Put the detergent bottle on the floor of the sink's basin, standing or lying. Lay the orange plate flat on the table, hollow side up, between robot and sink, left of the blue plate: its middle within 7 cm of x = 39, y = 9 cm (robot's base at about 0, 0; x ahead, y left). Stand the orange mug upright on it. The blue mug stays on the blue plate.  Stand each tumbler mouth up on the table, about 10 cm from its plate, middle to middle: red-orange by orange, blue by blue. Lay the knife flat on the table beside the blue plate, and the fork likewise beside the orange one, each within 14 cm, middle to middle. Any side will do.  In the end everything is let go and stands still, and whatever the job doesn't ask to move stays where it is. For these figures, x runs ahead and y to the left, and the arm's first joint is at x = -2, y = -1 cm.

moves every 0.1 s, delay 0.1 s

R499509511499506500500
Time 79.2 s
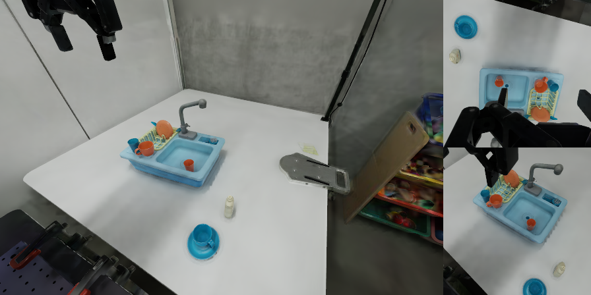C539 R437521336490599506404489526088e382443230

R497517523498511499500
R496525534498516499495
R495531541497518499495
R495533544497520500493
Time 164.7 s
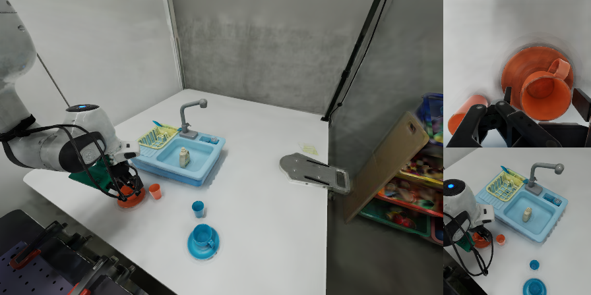C539 R410637350500600500407500536078e401471307

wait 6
R499486495
R498472490
R501456499500505498500
R505444509501509497500
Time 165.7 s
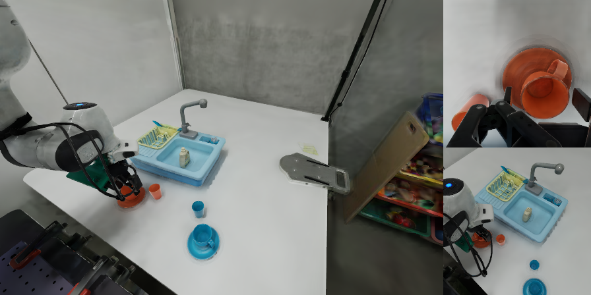C539 R410635349500600500407500537078e400469305

R509445524502516495495
R511450533503522494495
R512461537503524494493
R512471541503525494500
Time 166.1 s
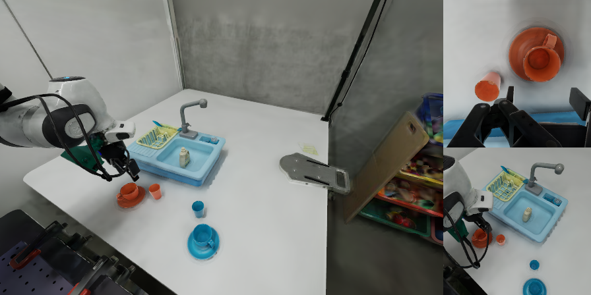C539 R414619355506600502414504550072e394459296

R513479544503525494495
R515483545502525494500
R516487547502524494495
R517490549502524494500
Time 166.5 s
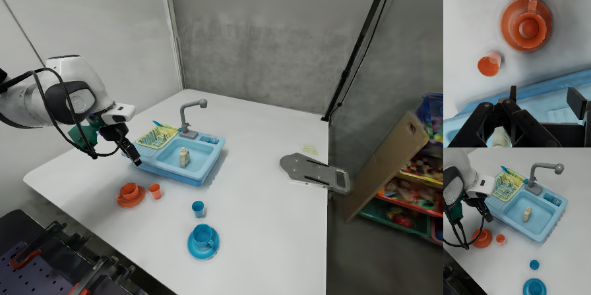C539 R418610366513599504429507570067e388457294

R519496551502524494494
R519500552502524494500
R520505553502524493495
R520508555502524493500
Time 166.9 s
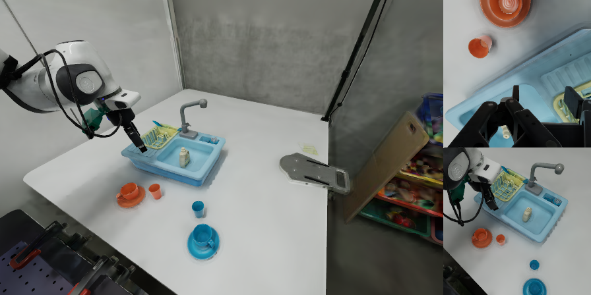C539 R423604378520598503448508585061e383460297

R519511556502524493495
R519512557502523493500
R519513557502523493495
R518514557502523493500
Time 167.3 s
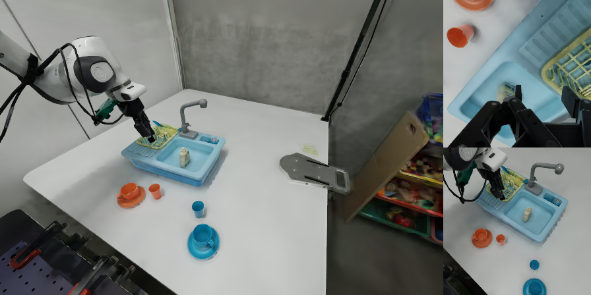C539 R429602391527596501470507595055e380467304

R518515557502523493495
R518516558502523493500
R517517558502523493495
R517518557502523493500
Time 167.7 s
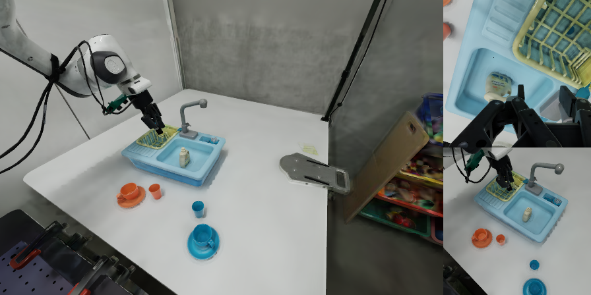C539 R435602404534594497494506600049e377477312

R511519545501516496500
R510521542501514497500
R510522537501513498500
R511521536502513498500
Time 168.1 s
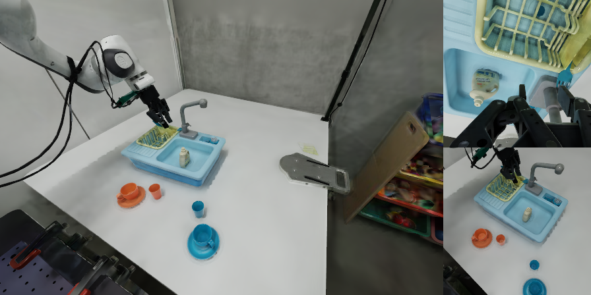C539 R439602415539592492512503599046e377488319

R508520530501510499500
R507524524501507500500
R505527519500505501500
R504528516500504502500
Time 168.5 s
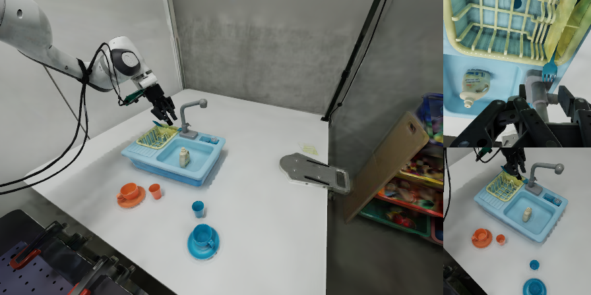C539 R443603421542590490522501597046e379497323

R504527513500504502500
R503526512500503503500
R502525511500503503500
R502525511500503503500
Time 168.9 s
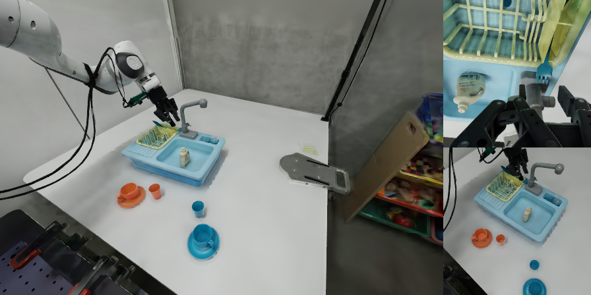C539 R445606423543590489526500597046e381502324

R501524510499502503500
R499522508499501503500
R498520507499501504500
R496519506500500504500
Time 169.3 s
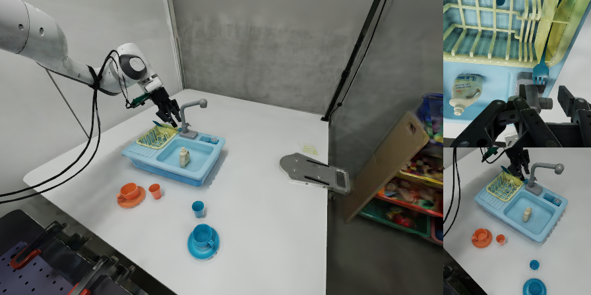C539 R446607424543589488528499596046e382506325

R496518505500500504500
R496517504500500504500
R497515505500500503500
R497509506
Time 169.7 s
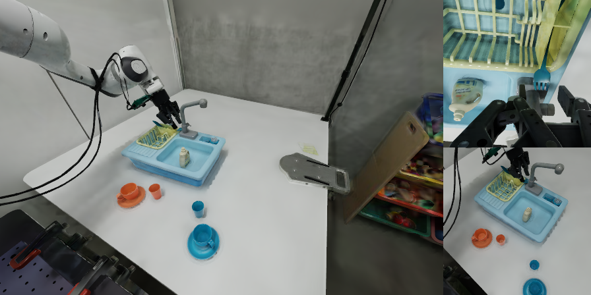C539 R446610424542590487530500596046e383508326

R497503506
R497498505
R497496503
R498496501
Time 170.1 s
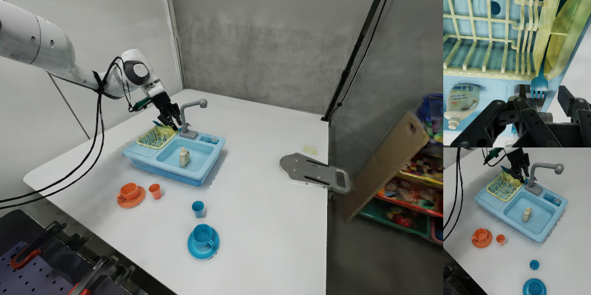C539 R446613426541590488529500596046e384511326

R499498499
R499499498
R499500497
R499499497
R500499498
R500499498
R500499498
R500499498
R499499498
R499499498
R502504496499499501500
R504509495
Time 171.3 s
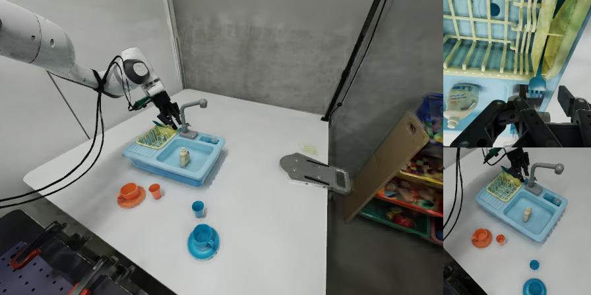C539 R445612426540591488529500596046e385511326

R505511495
R506511498
R505509501
R504506503
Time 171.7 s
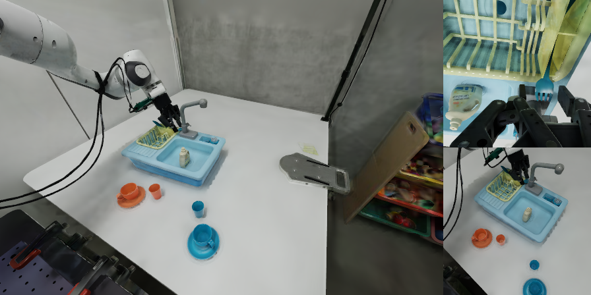C539 R446614424539591486529502596046e385511326

R503505504
R502505505
R502505505502499498460
R503505505502499498460
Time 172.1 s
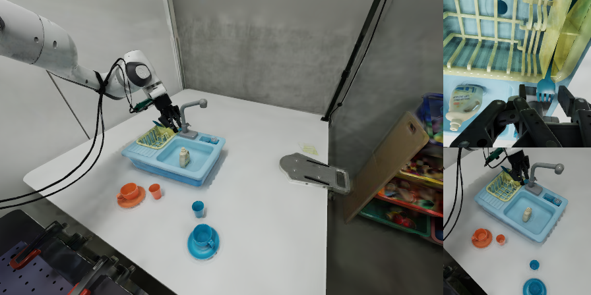C539 R446615424539591486529503596045e385511326

R503505504502499498460
R503504503501499498467
R502503502501499499477
R502503501500499499478
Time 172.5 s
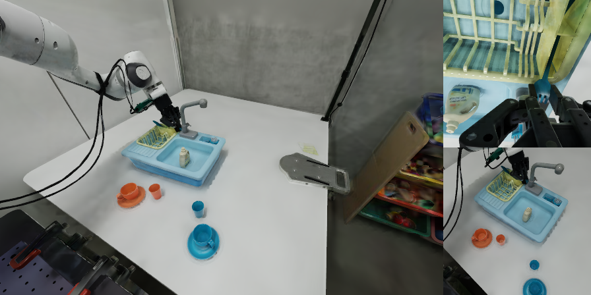C539 R446615424539591487528501596023e385511326

R501493497500499499478
R500483493
R499463493
R499443493
R498446493
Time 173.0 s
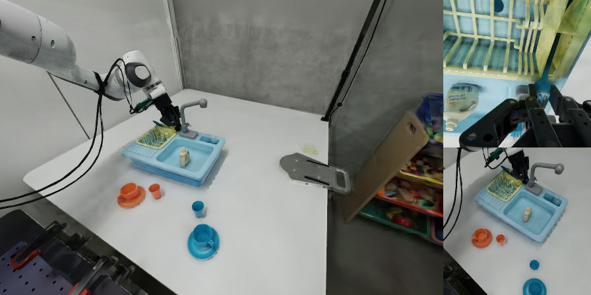C539 R447613425540591489527500596023e384509326

R497458491
R497474489
R498486488497501500490
R499492488496501499490
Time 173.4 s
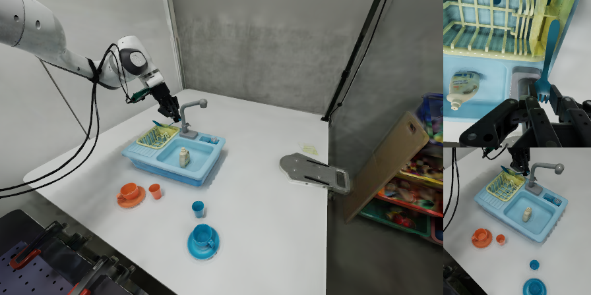C539 R447603426540591491527498596023e383503325

R498492489497501499490
R498491491
R498490494
R499492496
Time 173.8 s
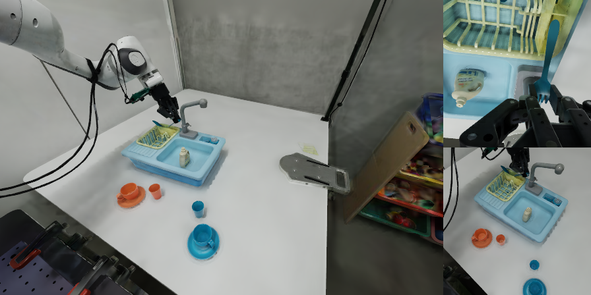C539 R446602424540591489527500596023e382502324

R500496498
hold
R501503500
R501503501
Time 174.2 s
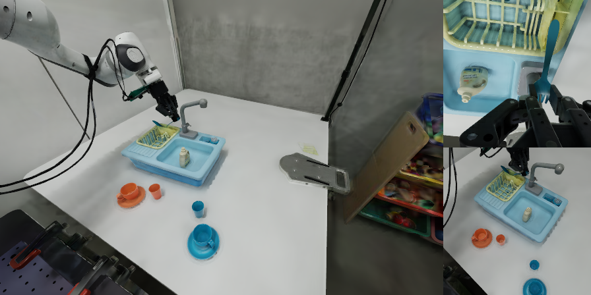C539 R446600422540591488527501596023e382499324

R500503502
R500502503
R500502503
R500502503
R501502503
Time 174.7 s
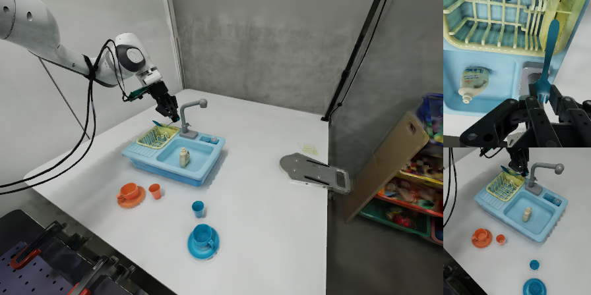C539 R446600422540591488528501596023e382499324

R501502503
R501502503
R489496497499496501490
R476491490499492503490
R477491490499493503490
R471491478497488505490
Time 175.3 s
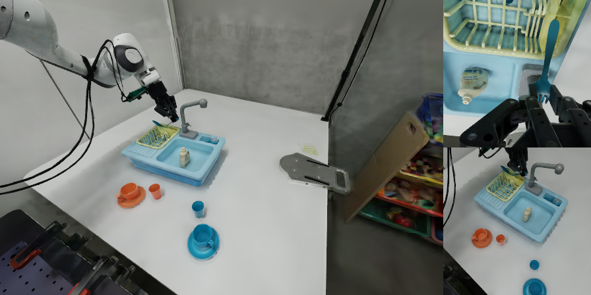C539 R444600422541591489526501597023e380498323

R470491468496483508490
R468493458495478510490
R465495452494476511490
R462497448494476512490
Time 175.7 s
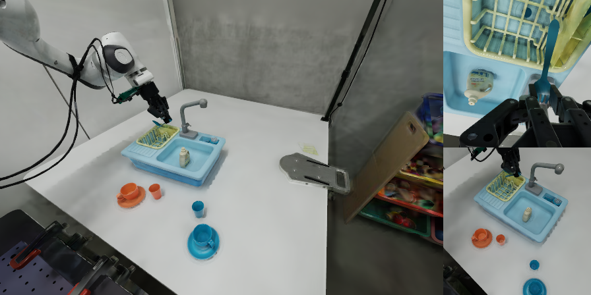C539 R437600418539592492511504599023e376490320

R460498447494475513490
R460500447494475513490
R461501447494475512490
R462502448494475512490
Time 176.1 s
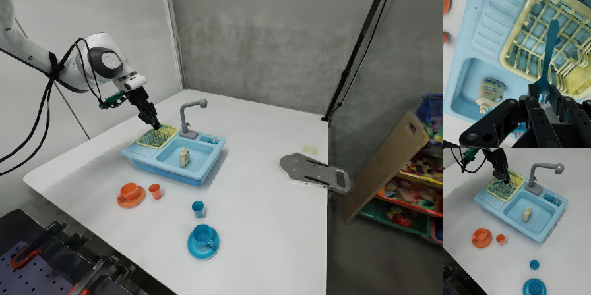C539 R427602406532595494488510599023e374478313

R463502449495474511490
R463503450495474511490
R464504451495474511490
R466505452495475512490
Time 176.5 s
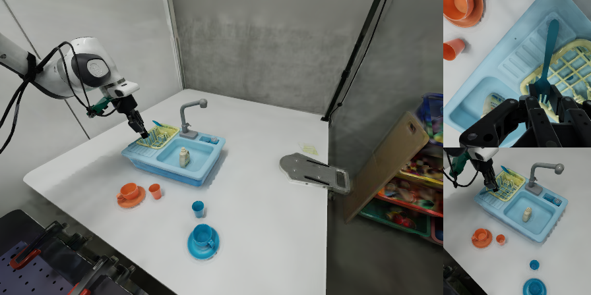C539 R416605395525597495465513593023e375470307

R467505454495475512490
R469506455496475511490
R470507456496475511490
R470509457496475511490
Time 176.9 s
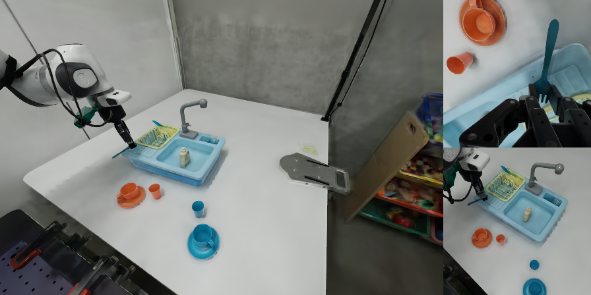C539 R407609383517598495443514581023e377465302

R470511458496476511490
R472515460496476511490
R473518462496476512490
R476524467496476512490
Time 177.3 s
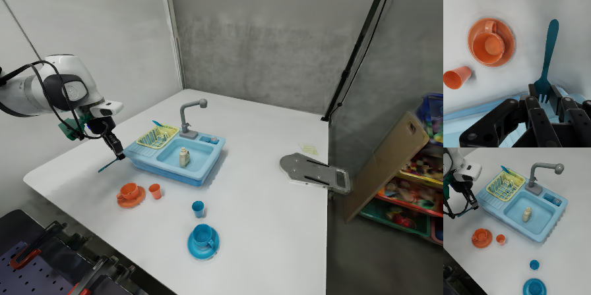C539 R398615372510599492424513564023e380463300

R479529471496477512490
R486536481496477511490
R492543488496478511490
R496535495498484509490
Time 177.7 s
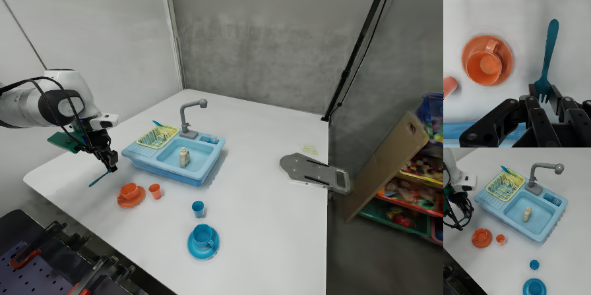C539 R391623364503599488410508544023e383465302

R497534503499488507490
R497531509500491506490
R495529512500493505490
R495524511500494505490
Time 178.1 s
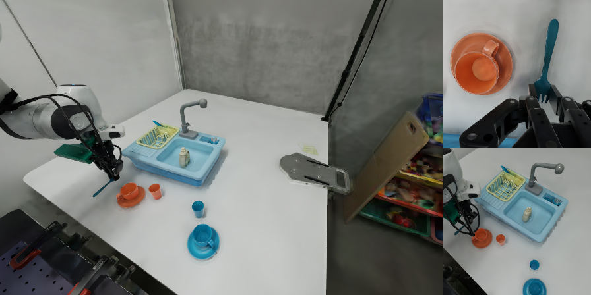C539 R391632362499599486405504532023e387470308

R496522511500496504490
R496518511500498503490
R497513510501499503490
R498511508
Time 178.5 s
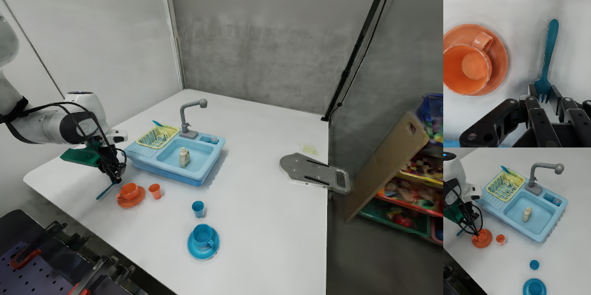C539 R390638363498599485404503528023e387475312

R498510507
R500509504
R500508503
R502506500501500503516
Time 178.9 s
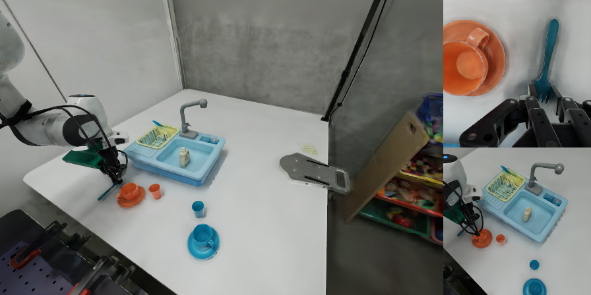C539 R390640364498599485404503528023e387477313

R503504498501500503516
R502502498501500503516
R501501499501500502508
hold
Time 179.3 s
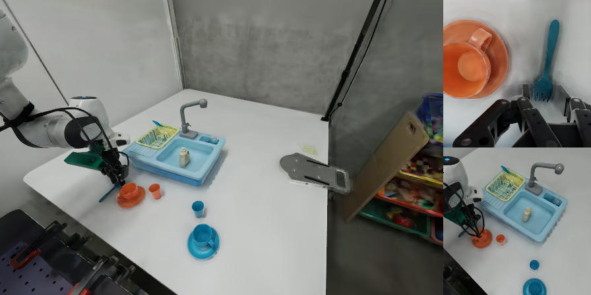C539 R391641363498599485404502528039e388478314

hold
hold
hold
hold
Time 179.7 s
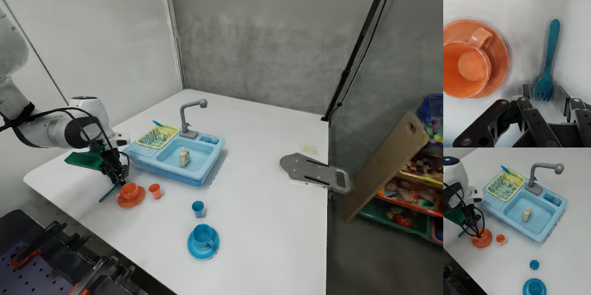C539 R391641363498599486404502528039e388478314

hold
hold
hold
hold
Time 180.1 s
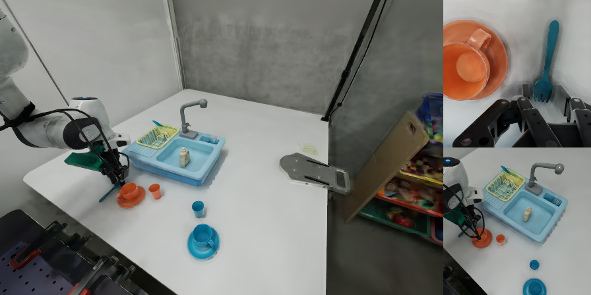C539 R391641363497599486404501528039e388478314

hold
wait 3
R500486494
R500472489
R502454496499505501500
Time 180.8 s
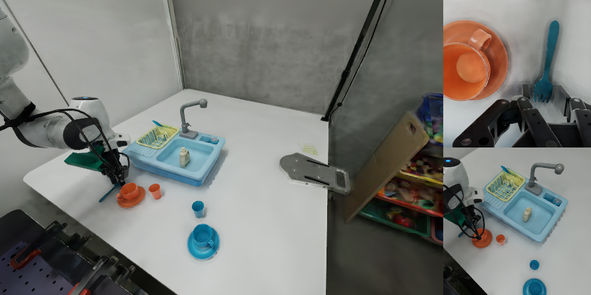C539 R391641363496599486404500528039e389477313

R504439505499510502500
R507433515498518503500
R510434522497524504500
R511440526496527504500
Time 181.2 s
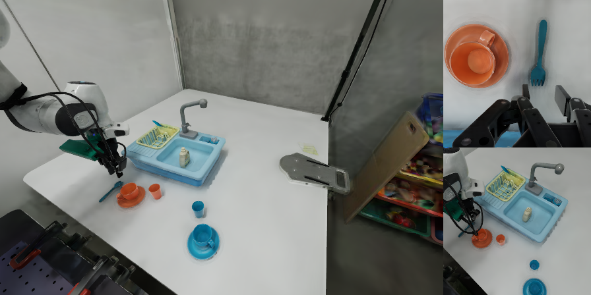C539 R392628366493599488407498537039e390469307

R511447531495529504500
R511453536495529504500
R512458539495530504500
R513463541495529504500
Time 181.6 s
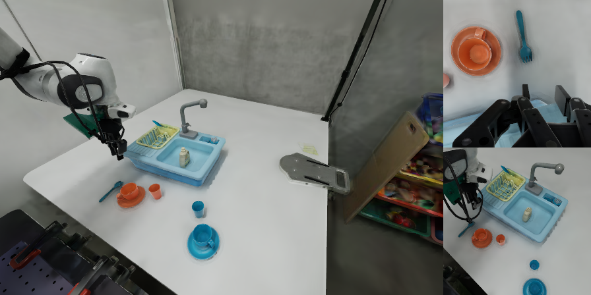C539 R396612375485598490421494561039e392463301

R513467542494528503500
R513472543494527503500
R513477545494526503500
R514484546494526503500
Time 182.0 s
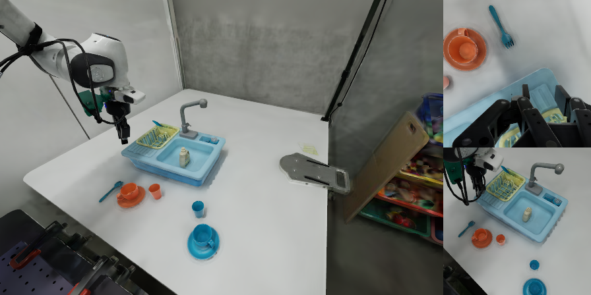C539 R400601387478597493440492579039e394463301

R515490548494525504500
R515494549494525504500
R516496550494525504500
R516498551494525503500
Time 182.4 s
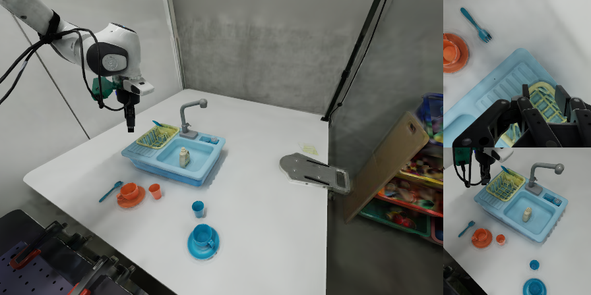C539 R404596399473596497461492592039e396468305

R515499552494525503500
R515501553494525503500
R514503553494524504500
R515505553494524504500
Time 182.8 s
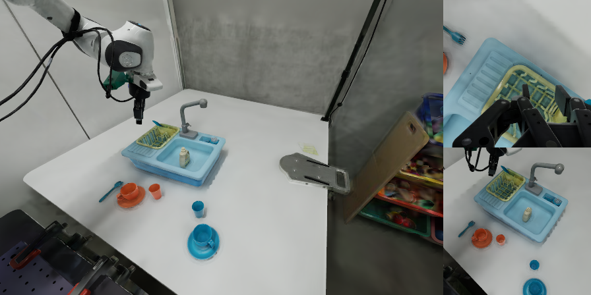C539 R409595413469595502484492598039e399475310

R515507553494524504500
R515511553494525504500
R515513552494524503500
R510512539495517502500
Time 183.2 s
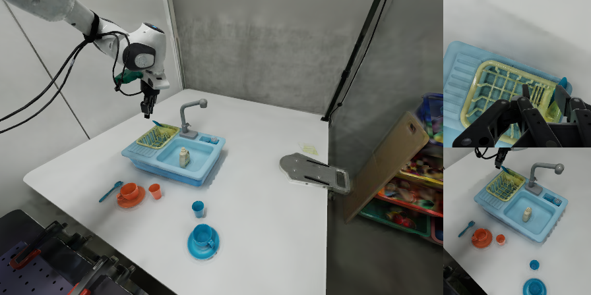C539 R414596426465594508508494600039e402486316

R506518532495516502500
R503522525495516502500
R502523522495516502500
R499523516496512501500
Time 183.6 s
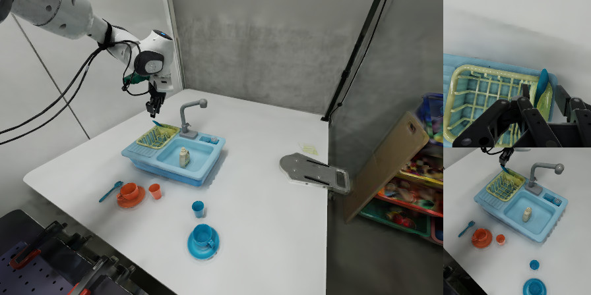C539 R417601435464593512524497597039e404496320

R498520513497509500500
R496517510497507500500
R496513509498506499500
R495511509498505499500
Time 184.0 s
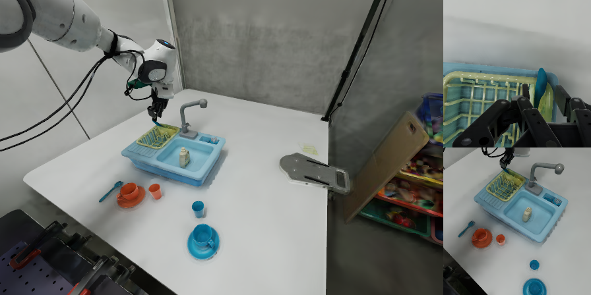C539 R417607436463592513531499595039e404502322

R495510508498505499500
R494510508498505499500
R493511508498505499500
R493508508499504499500
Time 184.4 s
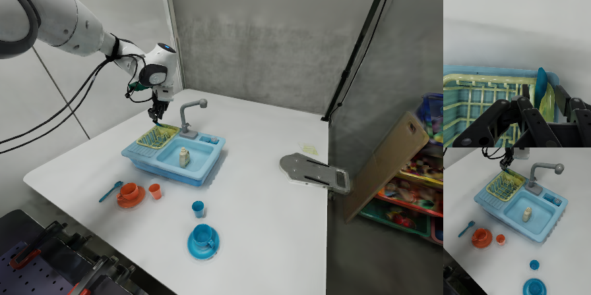C539 R417609437463592513534500594039e404504323

R494506507499503499500
R494503507499503499500
R495501506498502499500
R495501506498502498500
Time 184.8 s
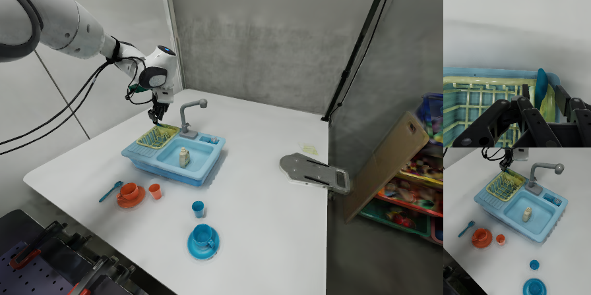C539 R416611437463592514535499594039e404505323

R495501506498502498500
R495502504
R498502502
R501502499
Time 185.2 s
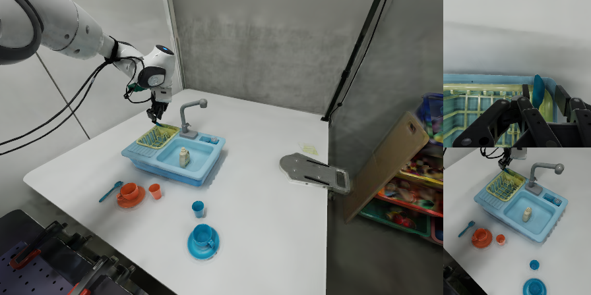C539 R415611439464592515537500593039e403506323

R504501498
R504500497
R503499497
R502499497
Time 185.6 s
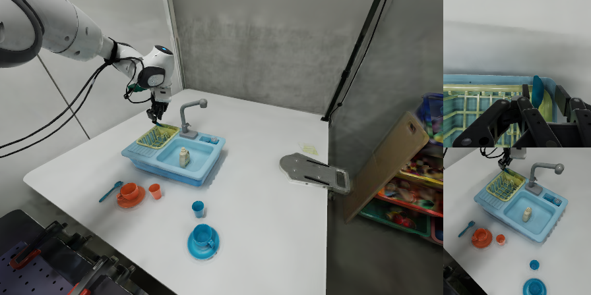C539 R415611439465593514537500593039e403507324

R500499498
hold
hold
hold
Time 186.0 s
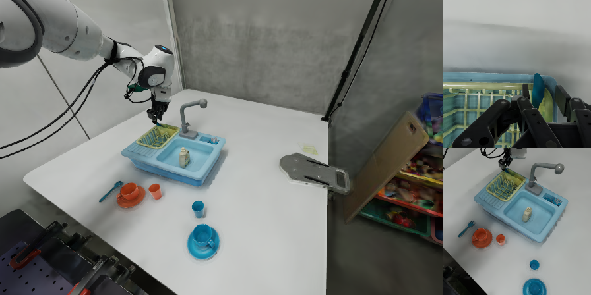C539 R415612439465593513536500593039e403507324

hold
R497504499500498501500
R495509500500496501500
R494511501501496501500
R495512503501497501500
R496510504502497501500
R498507504502498501500
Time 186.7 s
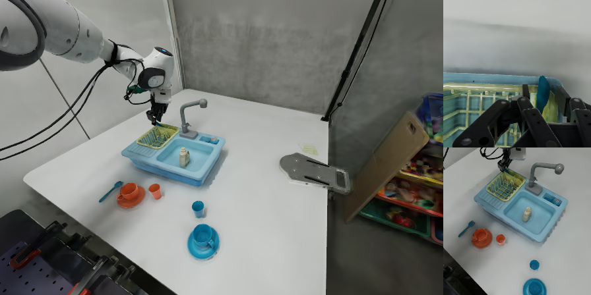C539 R414614438465593511535502594039e403508324

R499504504502498501500
R499502504502498501500
R499502504502498501462
R499502504502498501462
